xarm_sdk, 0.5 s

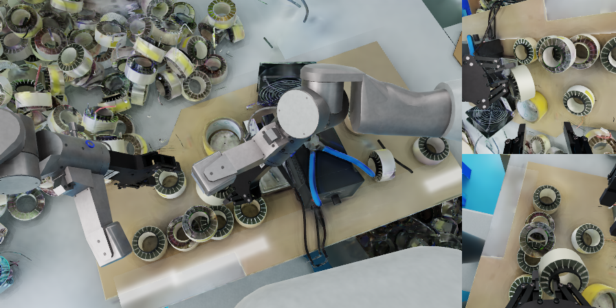R 303 -7 125, -7 52 -85, 98 21 5, 17. L 359 90 173, -1 -55 -84, 4 84 -55, 51. Camera 107 50 832, 35 -12 -93, -33 -95 0
right.set_servo_cartesian([302.9, -6.8, 125.1, 176.9, -31.3, 103.7])
right.set_gripper_position(206)
left.set_servo_cartesian([359.1, 89.8, 173.3, -146.8, 0.6, 177.8])
left.set_gripper_position(619)

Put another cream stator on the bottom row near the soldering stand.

right.set_servo_cartesian([264.2, -29.5, 115.0, 179.3, -1.7, 129.0])
right.set_gripper_position(0)
left.set_servo_cartesian([395.2, 62.4, 80.5, -177.7, 0.2, 170.0])
left.set_gripper_position(626)
